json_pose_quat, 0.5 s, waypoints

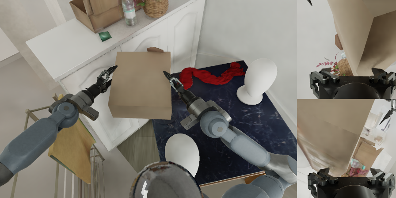R 556 -128 459, 93 35 -5, -10 39 92, 100. L 638 101 463, 72 -68 -12, 15 33 -93, 99. Camera -8 8 1117, 58 -4 -82, -17 -98 -8
{"right": {"position": [0.556, -0.128, 0.459], "rotation": [0.498, 0.282, 0.668, 0.475], "gripper": 0.100}, "left": {"position": [0.638, 0.101, 0.463], "rotation": [0.365, -0.172, 0.729, -0.553], "gripper": 0.099}}

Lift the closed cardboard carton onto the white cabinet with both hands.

{"right": {"position": [0.570, -0.024, 0.529], "rotation": [0.494, 0.263, 0.665, 0.494], "gripper": 0.095}, "left": {"position": [0.624, 0.172, 0.532], "rotation": [0.375, -0.184, 0.720, -0.554], "gripper": 0.095}}
